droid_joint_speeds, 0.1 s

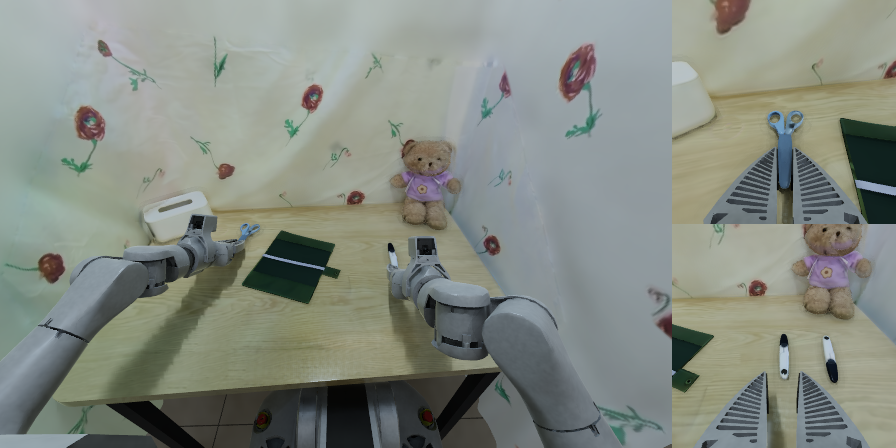R joints -88 -13 -15 -143 42 -63 -49, 351 -143 57, 79 -1 -61, -1 -100 0, 40. L joints 75 39 0 -107 -41 43 2, 494 316 19, 81 -14 -57, -17 -99 0, 18. Base. Camera -112 24 578, 78 -1 -63, -1 -100 -1

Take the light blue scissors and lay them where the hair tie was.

[0.12, -0.01, 0.00, 0.27, -0.06, 0.08, 0.16, 0.65, 0.00, 0.00, 0.04, 0.00, 0.05, 0.00, 0.00, 0.68, 0.000, 0.000, 0.00]
